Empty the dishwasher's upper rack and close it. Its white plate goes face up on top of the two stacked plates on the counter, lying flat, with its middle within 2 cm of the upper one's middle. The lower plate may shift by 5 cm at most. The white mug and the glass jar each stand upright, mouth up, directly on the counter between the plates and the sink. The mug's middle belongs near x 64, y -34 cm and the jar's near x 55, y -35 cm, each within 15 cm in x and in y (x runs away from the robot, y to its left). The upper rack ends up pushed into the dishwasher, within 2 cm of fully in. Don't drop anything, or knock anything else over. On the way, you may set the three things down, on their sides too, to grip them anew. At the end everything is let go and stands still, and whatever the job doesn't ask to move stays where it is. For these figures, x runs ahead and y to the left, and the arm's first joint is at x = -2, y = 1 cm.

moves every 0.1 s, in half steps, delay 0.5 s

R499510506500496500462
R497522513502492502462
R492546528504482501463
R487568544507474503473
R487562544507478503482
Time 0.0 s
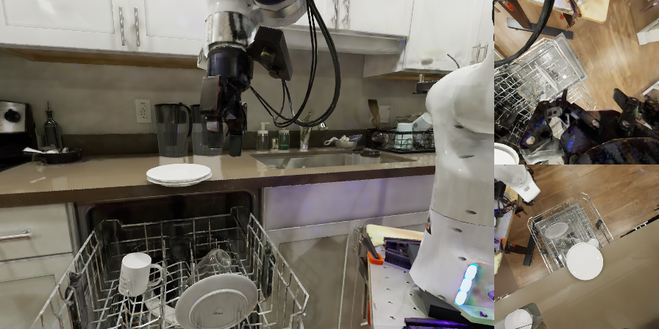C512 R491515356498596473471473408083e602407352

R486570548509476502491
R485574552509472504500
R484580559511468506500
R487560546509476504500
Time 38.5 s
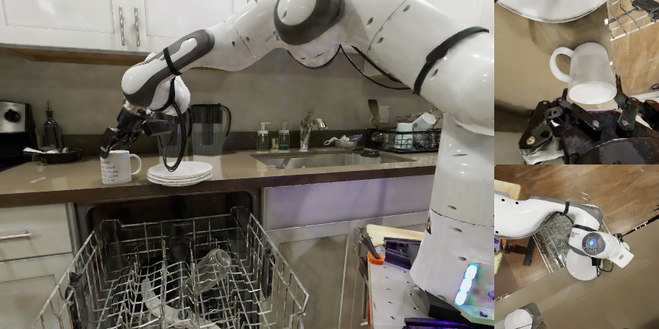C512 R392531449444582509484499401083e532454393

R488516502
R490516502
R492516502
R497512505
R501510506
R503508503
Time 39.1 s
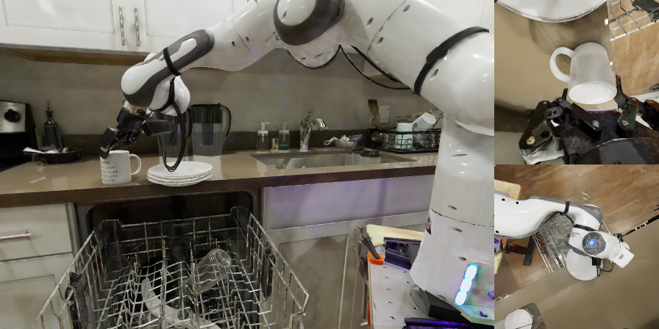C512 R392531449444582509484500401083e532455393

R505508503
R504508501
R506508501
R506506501
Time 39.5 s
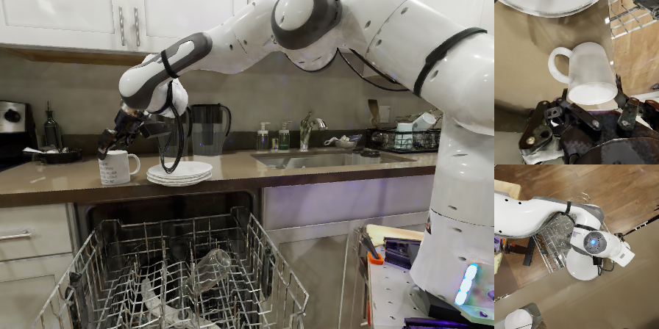C512 R390532449443582509484500401083e531456393

R506506501
R506506501
R506506501
R506506501
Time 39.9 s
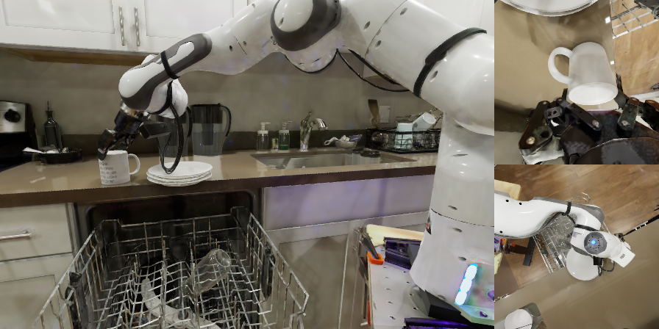C512 R390532449443582509484500401083e530457393

R506506501
R506506501
R506506501
R506506501
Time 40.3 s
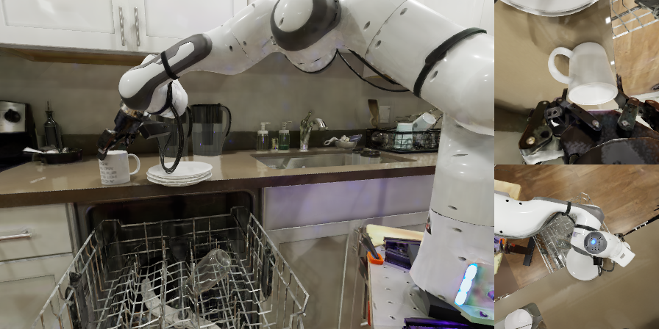C512 R390532449443582510484500401083e530457393

R506506501
R506506501
R506506501
R506502501
R504496501
R506486501
R506474501
R510462500
R514450499
R516442499
R516436497
R513436493
R510438492
R510442490
R508444490
R508446490
R509448492
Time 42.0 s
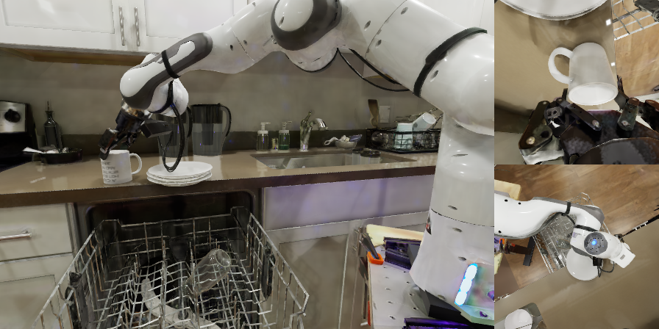C512 R391532450445583510484501401083e531456393

R507458492
R503472493
R501490494
R497502497
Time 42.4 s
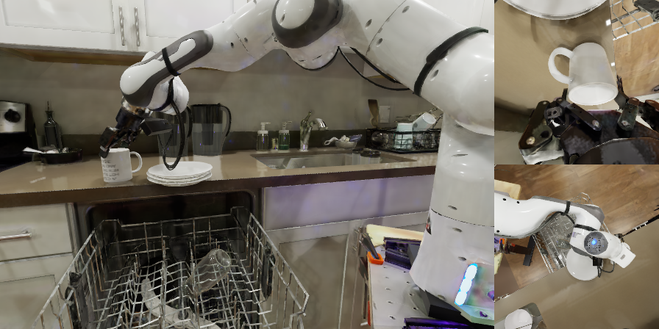C512 R391530450445583510484501401083e531455393

R494508499
R492506502
R490502502
R490500502
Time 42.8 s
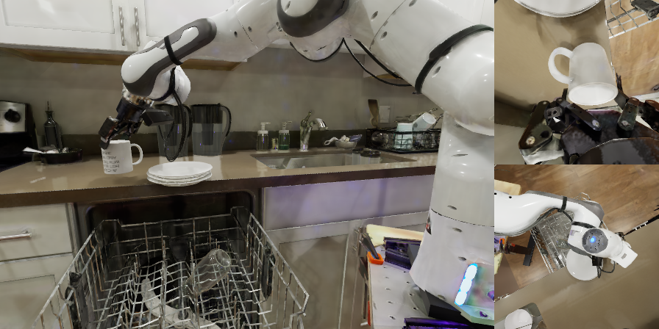C512 R393524449445583510484501401083e533451392

R491500504
R491500504
R491500506
R491500506
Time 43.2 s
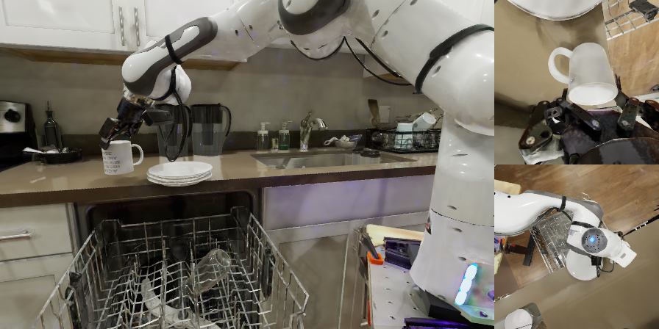C512 R394524448445583509484501401083e534450392

R491498504
R493498504
R494498501
hold
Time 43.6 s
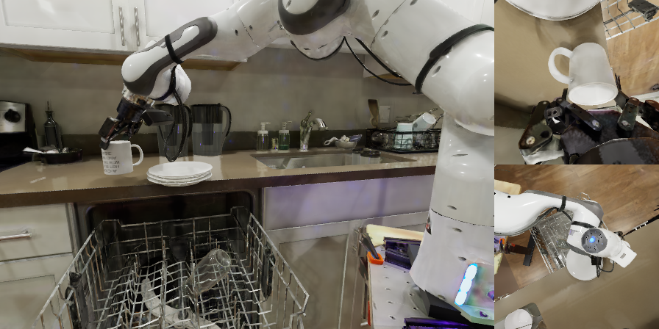C512 R393524448445583509483500401083e534450392

hold
hold
hold
hold
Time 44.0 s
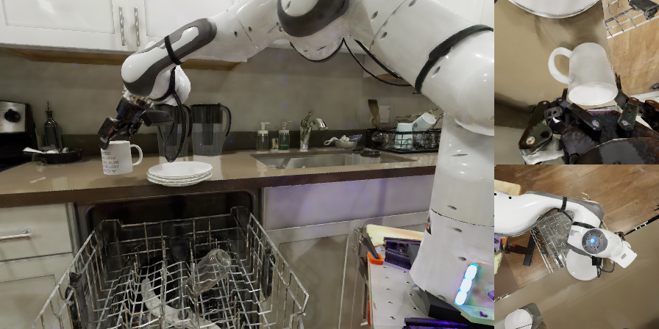C512 R393524449444583509483500401083e533451392

R502500500500498498460
R502500500500498498460
R502500500500500498460
hold
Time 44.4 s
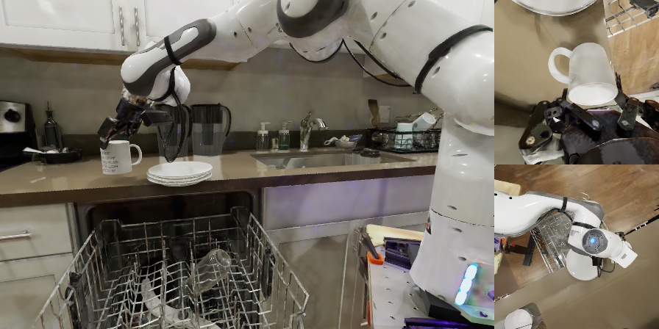C512 R392524449444582509483500401083e533451392

hold
hold
hold
hold
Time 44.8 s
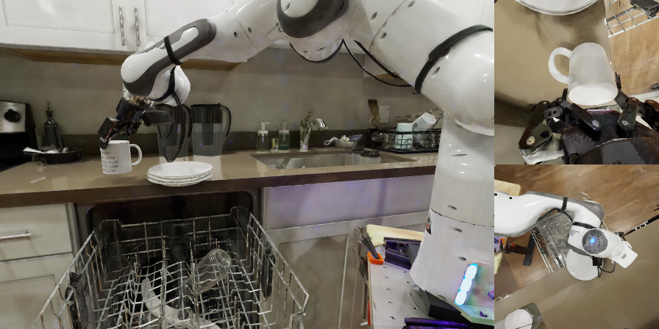C512 R392524449444582509484500401083e533451392

hold
R506490501
R511478502
R531460510500504500490
R554444513
R582440519500508498490
R605444521499508496490
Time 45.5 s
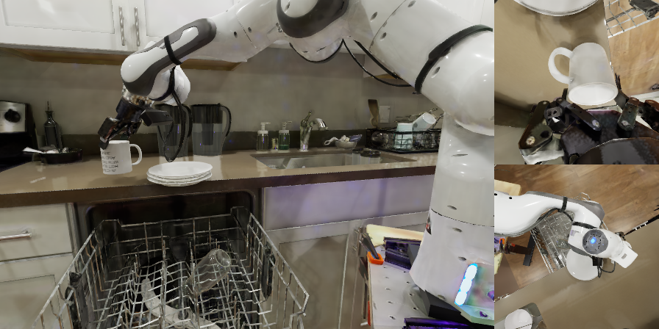C512 R392524449444583509484500401083e533451392

R612454515499508496490
R619470512501506496490
R622482509502506498490
R624490508502508498490
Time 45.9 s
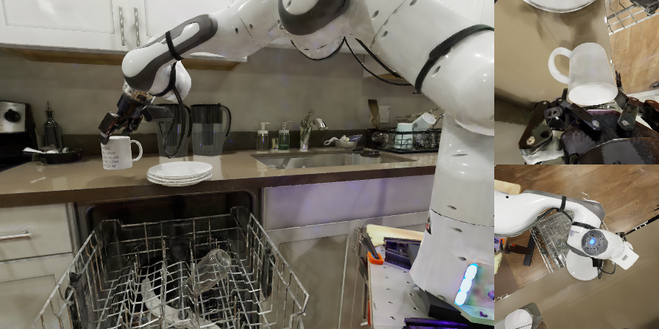C512 R393520451443582510483500402083e535449392

R600494499502506500490
R600496499504506499490
R602496499504506499490
R611496505504508499490
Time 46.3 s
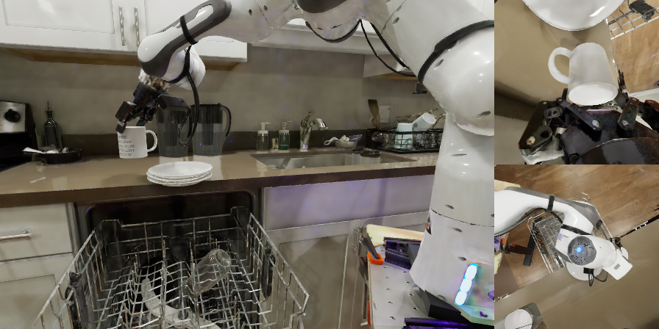C512 R405513456444582511478499402083e542439392

R594494500504506499490
R599492504504506501490
R601492503504506501490
R612494507504508501490
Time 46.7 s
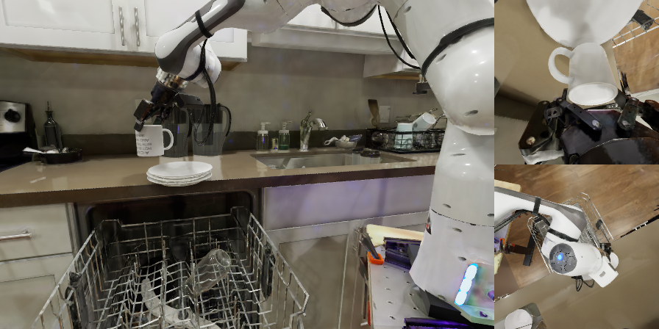C512 R417512459446583513474498403083e549432391

R593494503504506499490
R597494502504506499490
R599494504504508501490
R610494507506508501490
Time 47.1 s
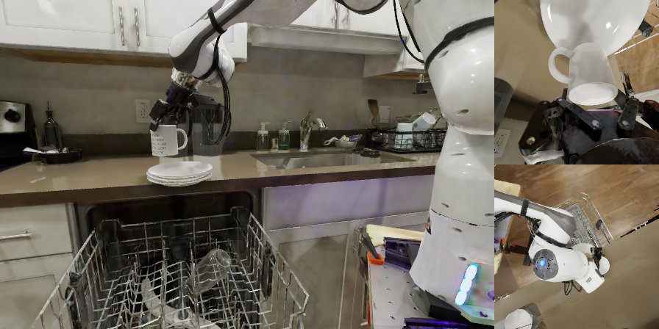C512 R428512462447583515471498404083e555426389

R593496503506506501490
R597494504506508499490
R599494504506508499490
R608494508506510499490
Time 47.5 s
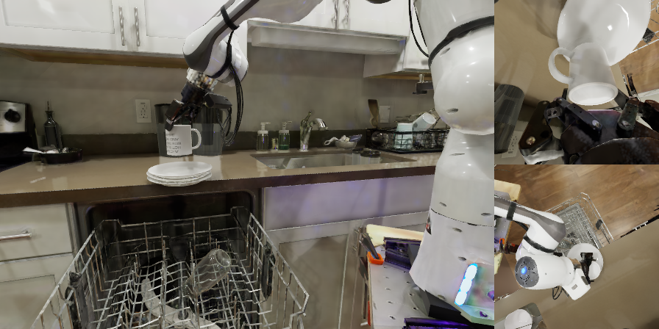C512 R439512466447583516467498406083e561422387

R591494503506506499490
R595494504506508499490
R599496506506508499490
R610498507506508499490
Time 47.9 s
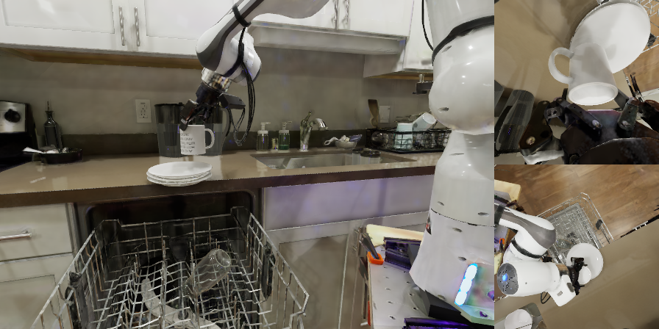C512 R450512469448583518464497407083e566419385

R591498503508506498490
R593502505508508498490
R597506506508508498490
R606512510508508498490
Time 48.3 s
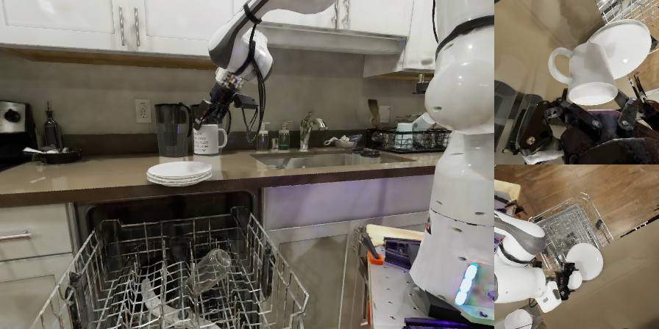C512 R461512472448583520460497408083e570416382

R589508506507506496490
R589518506507506496490
R587526506507506496490
R589532506507506496490
